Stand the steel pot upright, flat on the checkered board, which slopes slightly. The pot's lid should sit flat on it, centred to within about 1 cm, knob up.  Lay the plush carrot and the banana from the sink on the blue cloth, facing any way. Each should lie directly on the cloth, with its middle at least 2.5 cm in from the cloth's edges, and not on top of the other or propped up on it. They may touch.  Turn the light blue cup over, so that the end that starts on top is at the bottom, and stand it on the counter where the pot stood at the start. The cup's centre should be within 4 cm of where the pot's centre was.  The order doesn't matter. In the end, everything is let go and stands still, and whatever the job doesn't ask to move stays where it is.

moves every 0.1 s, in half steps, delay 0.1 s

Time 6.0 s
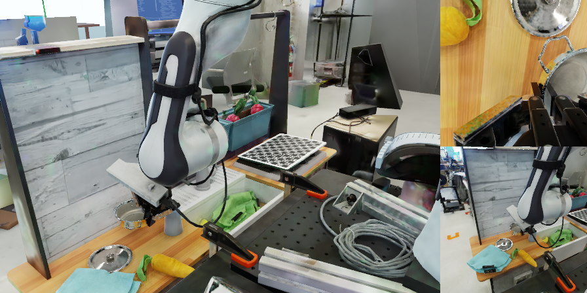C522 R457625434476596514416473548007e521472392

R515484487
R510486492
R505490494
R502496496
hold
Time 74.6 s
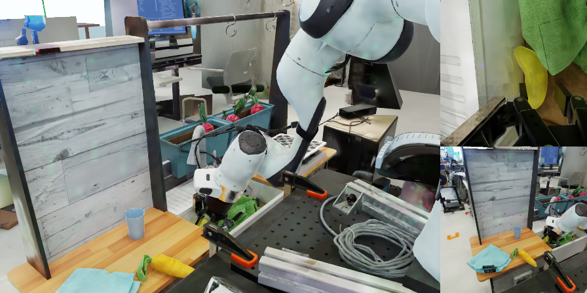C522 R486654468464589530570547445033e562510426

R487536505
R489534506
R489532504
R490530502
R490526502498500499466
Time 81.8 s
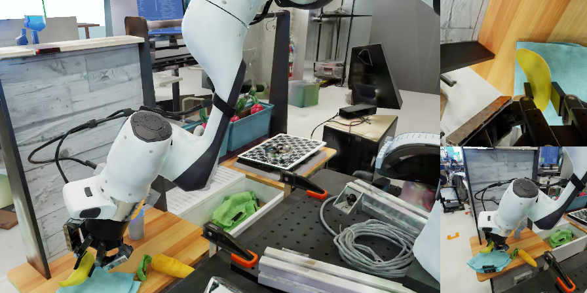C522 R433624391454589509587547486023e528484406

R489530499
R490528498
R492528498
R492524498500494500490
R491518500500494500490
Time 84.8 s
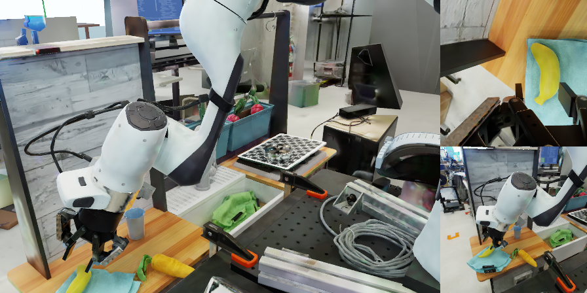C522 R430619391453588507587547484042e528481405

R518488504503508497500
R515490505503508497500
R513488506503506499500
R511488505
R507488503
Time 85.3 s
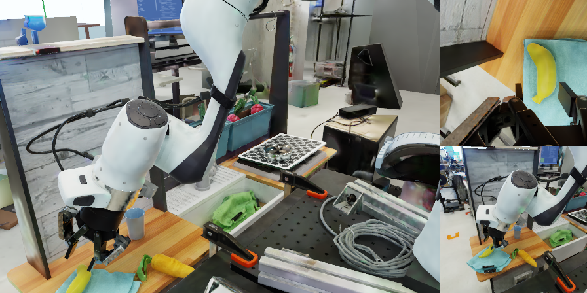C522 R431618391454589508587546482042e528480405

R505492504
R502496501
hold
R496502498
R496504498
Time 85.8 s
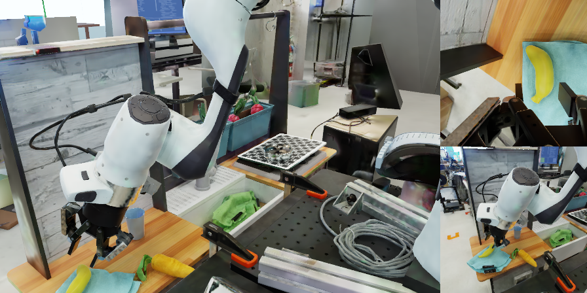C522 R432617392455589509587546481042e530478405

R496504500
R496504500
R496504500
R496504500
R496504500
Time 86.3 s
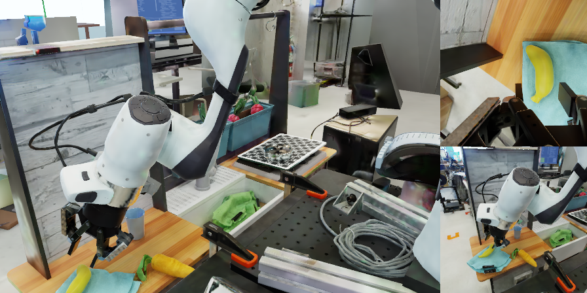C522 R432617392454588509587547481042e530478405

R496504500
R501506507496510498500e503506503
R516512523488532497500e518510519
R539520544474564495500e542516542
R572528564457598489500e573524567
R607534574444626483500e603532587
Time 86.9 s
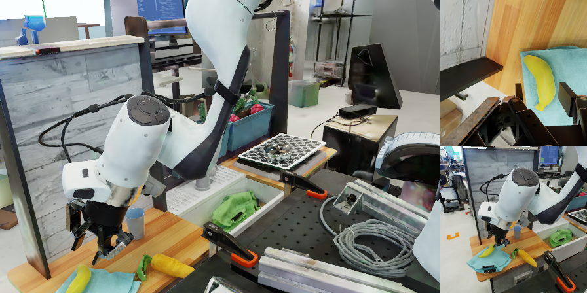C522 R434618396457589513582545463042e533479408

R634532568433646478500e632536596
R648524551428654475500e650536596
R651510526427654473500e657536584
R641494501429644472500e656532568
R622480479433626473500e644528551
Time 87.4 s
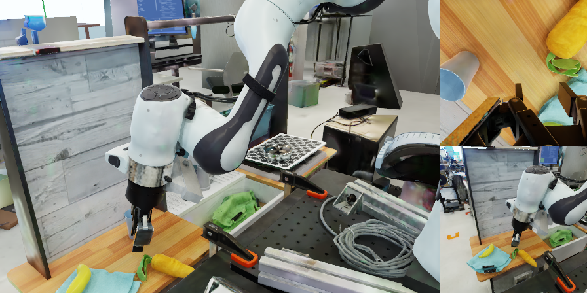C522 R460622412482598505508507401042e556484423

R595472467443602476500e621524534
R565476464457570483500e586516520
R536482466472540489500e548510511
R514490469483520494500
R506494472489508495500
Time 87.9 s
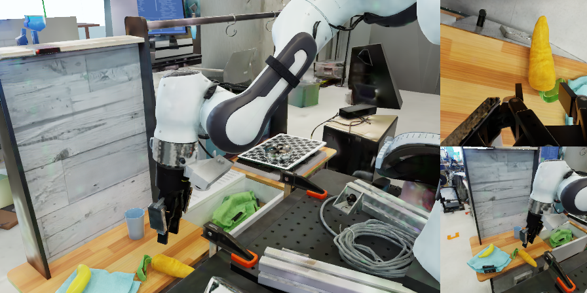C522 R472619410489599489463485408042e573487429

R504496478491504496500
R504496482493502497500
R504496486493502497500
R502498490
R503498495
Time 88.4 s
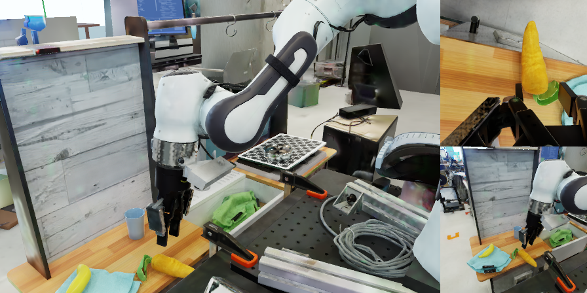C522 R472619408490599486461483410042e573488429

hold
hold
hold
hold
hold
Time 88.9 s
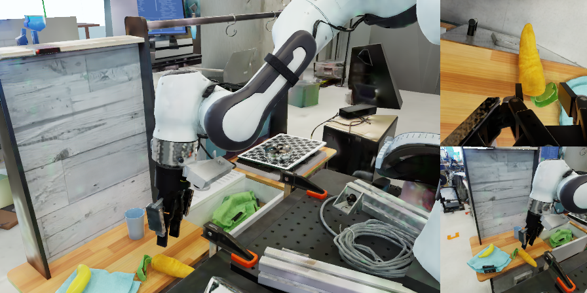C522 R472619407491598485461482410042e573488429

R498516499503494497515
R495534497507490494515
R491554496509488495512
R484572497509486495500
R481578502508490497500
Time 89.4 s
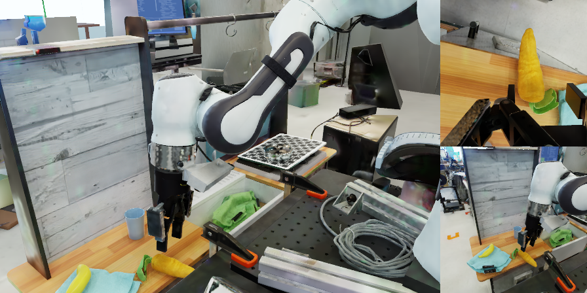C522 R473622405494599486465485407057e570489428

R482576505507494499500
R485566509506496501500
R486558511505498503500
R488548512505500503500
R488542512505500503500
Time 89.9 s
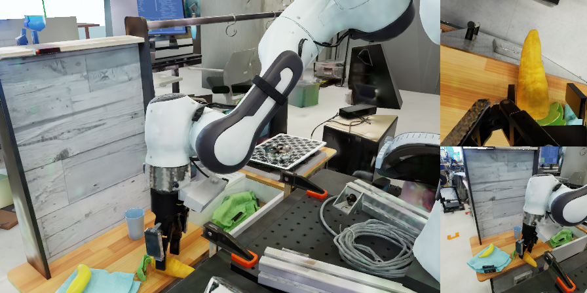C522 R472631404497599486467486407057e565495428

R487536509506500505500
R487532509506498505500
R488528508506498505500
R488526508505500504500
R488524508505500504500
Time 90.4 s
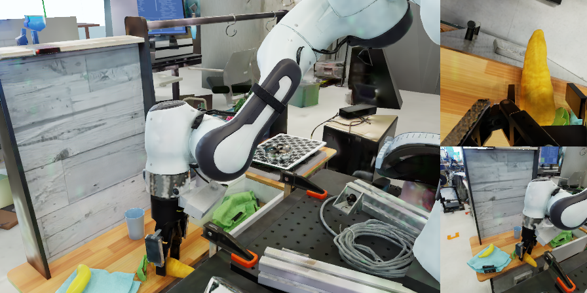C522 R472634404497599487468487406057e564497428

R487524509505500504500
R488522508505500504460
R488520508505500504460
R490518508505500504460
R490516508505500504460e483502494
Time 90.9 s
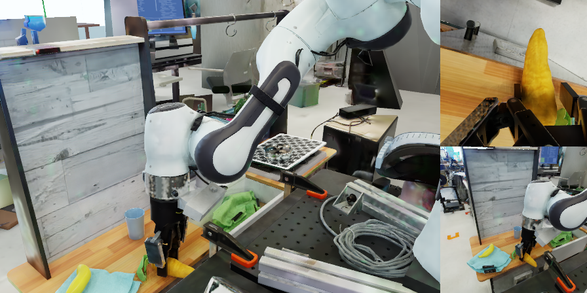C522 R472635404497599487467486406036e564498428

R490516508505500504464e483500494
R490514507505500504472
R493508506505500504473
R497508505504502502473
R499492506
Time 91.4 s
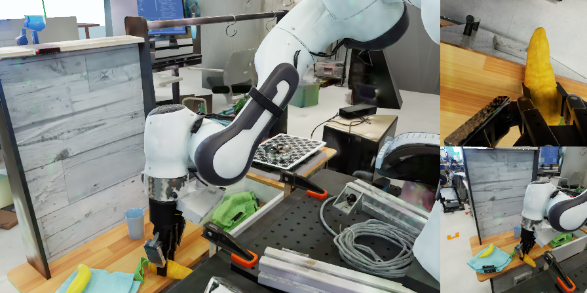C522 R470636405496599488469487406027e563498427

R502476505
R504452506
R505428504
R508418502
R515418496
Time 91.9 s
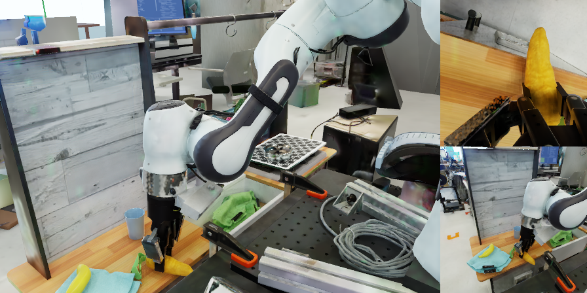C522 R468631406493599489469488406027e563496427

R525436494
R528456491498504495490
R528470491499504493490
R527478490496504494490
R524480491496504494490
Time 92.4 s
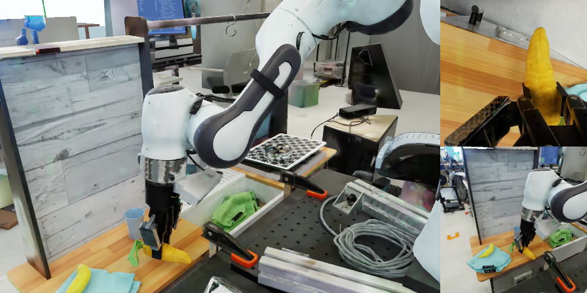C522 R468626406493599490470488405027e564491427

R524480491496504494490
R520480494
R514482498
R507488499
R502496501
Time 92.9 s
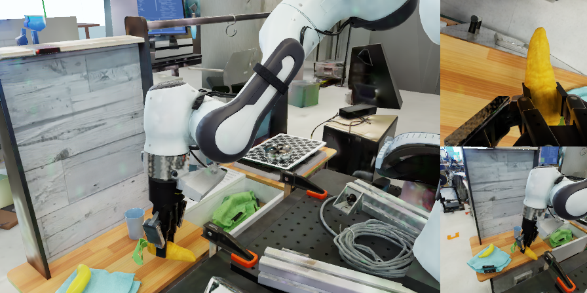C522 R471623405495599488468487406027e566489428

hold
R496504500
R496504500
R496504500
R496504500
R496504500
R496504500
R496504500
R496504500
R480500510500512500490
R466498522500522500490
R444492536502536501490
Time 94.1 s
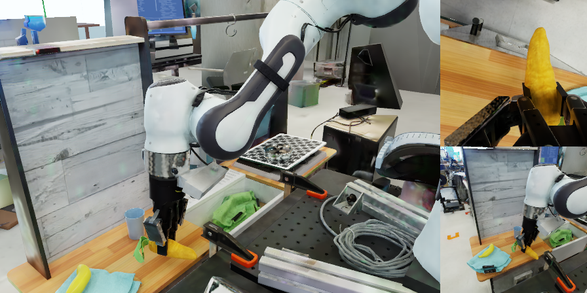C522 R470623406495599489464488408027e565488427

R428490546502546501490
R423490548500552500490
R421492547500554500490
R425494543498556499490
R430498536498556499490
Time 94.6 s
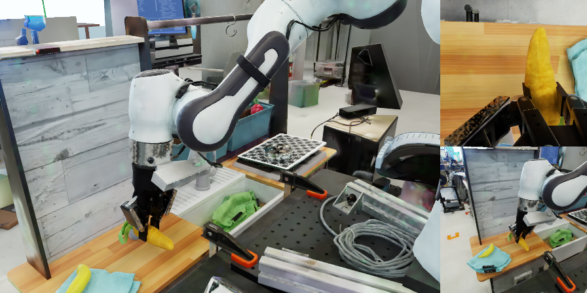C522 R458619414492599492437489423027e560488426

R437500526498556499490
R442502520498556499490
R449506510498558499490
R453506502498558499490
R460508495498558499490
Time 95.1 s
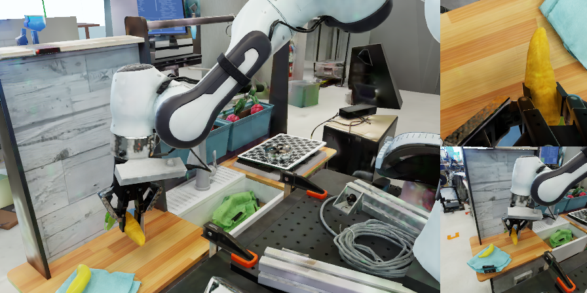C522 R448617417489599495416488447026e554490424

R466510489500556500490
R473514481501556498490
R479516475503556499490
R484518468504556500490
R488518464506556501490
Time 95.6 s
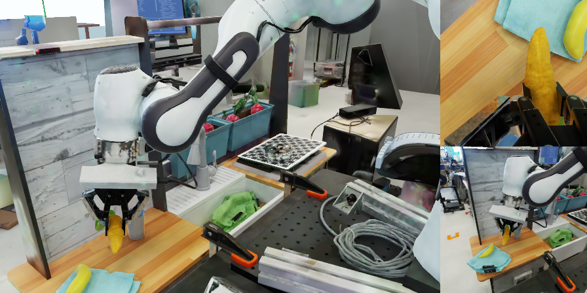C522 R442618410489599496402488485026e548490421

R496516456506556501490
R502514448506554501490
R509512438506554501490
R516512432508554502490
R519516434508550502490
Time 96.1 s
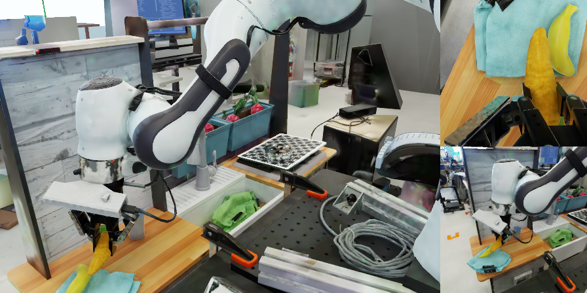C522 R440621398490600500403490522026e541490417

R520520443507542503490
R518518462505532503490
R516524483505520503490
R514528498505512503490
R512530503505506504490
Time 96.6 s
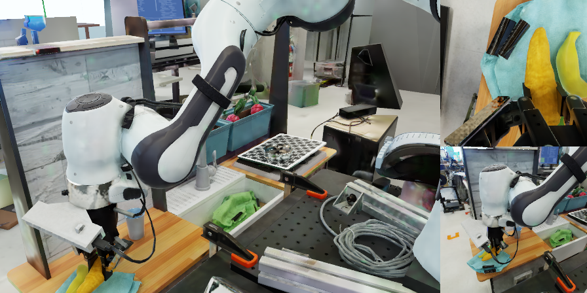C522 R442624388492600504409491541026e536489414

R507530503505504504490
R504528502
R500530500
R496532500499498506490
R494534499499496506490
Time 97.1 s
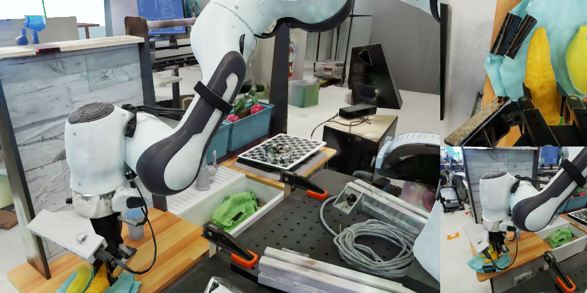C522 R444628389493600506411491544026e535490413

R493534501499496506490
R493528501499496506490
R491522500499498506490
R491518500499498506490
R491516500499496506490
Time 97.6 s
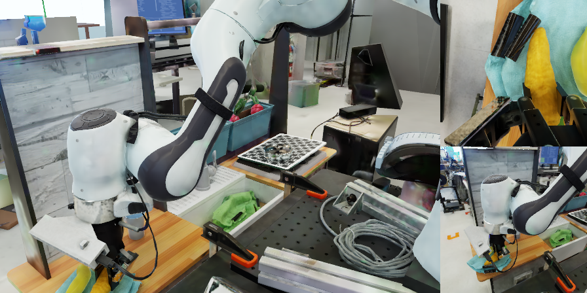C522 R444630389493600506411491544026e535492413

R493516501499496506490
R496514500
R498510499
R498506499
hold
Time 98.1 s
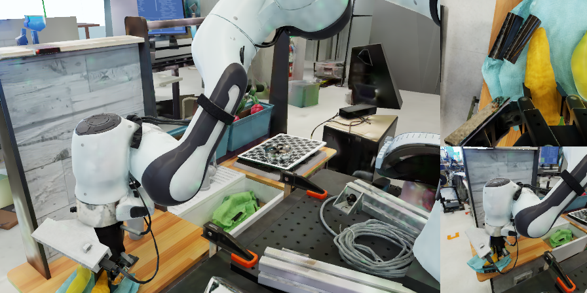C522 R443632389490599505410488542026e535493413

hold
hold
hold
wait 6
R502496501501500498520
R502496501501500498520
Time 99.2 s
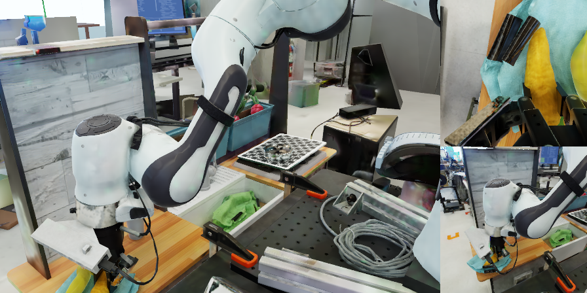C522 R443632389490599505410488542026e534494413

R502496501501500498520
R502496501501500498513
R502476501501500498505
R503458499
R505432498
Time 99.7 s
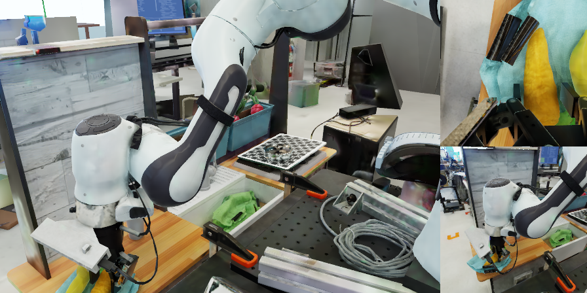C522 R442632389489599506410488542046e535493413

R515412496
R524400496
R532396497
R537408497501500494500
R537424497499500493500
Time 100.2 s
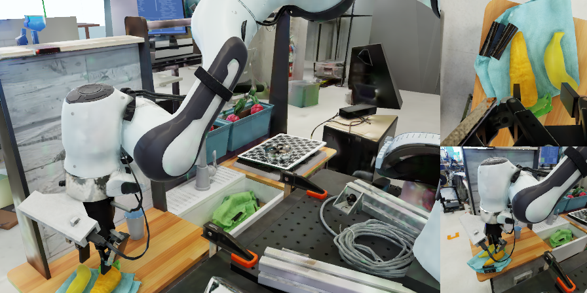C522 R439616388487599507411485543046e537483413

R537450497499500493500
R532472497499500493500
R528486496498500495500
R524494496496500494500
R521494497496500494500
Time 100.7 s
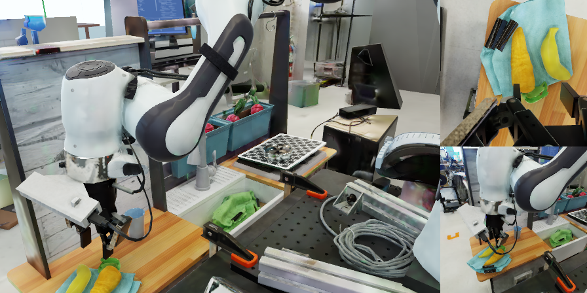C522 R441610388488599507411486542046e540477413

R519494498496500494500
R516492499
R511494501
R506494501
hold
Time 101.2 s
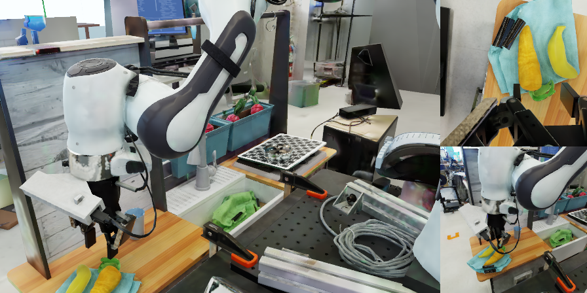C522 R444610388490599506411489543046e541477414

hold
hold
hold
hold
hold
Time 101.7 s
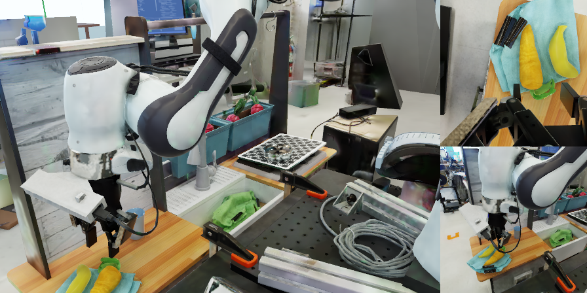C522 R444609388490599506410489543046e541476414

hold
hold
hold
hold
hold
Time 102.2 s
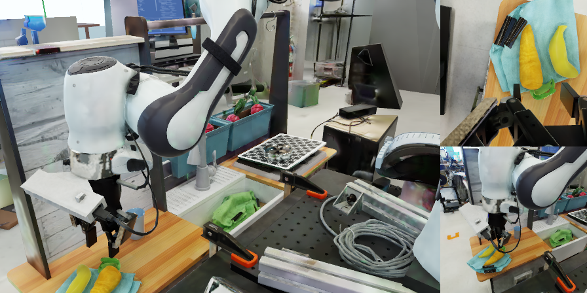C522 R444609388490599506410489543046e541476414

hold
hold
hold
hold
hold
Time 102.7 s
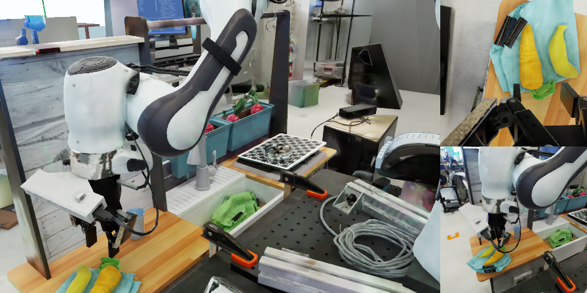C522 R444609388490599506410489543046e541476414

done
